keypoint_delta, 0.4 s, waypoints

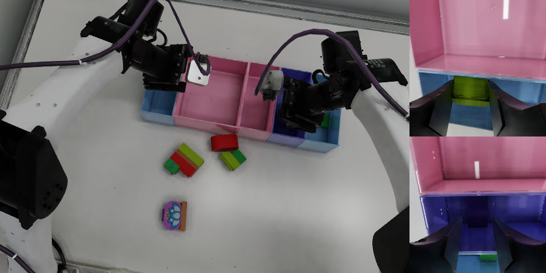R 201 684 226, -47 88 8, 19 1 98, 44. L -71 680 323, 53 84 9, -17 21 -96, 47. Camera 746, 0 97 25, 100 0 0

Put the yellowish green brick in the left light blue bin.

R499502499498498503496499494 L497510504495507506500490527
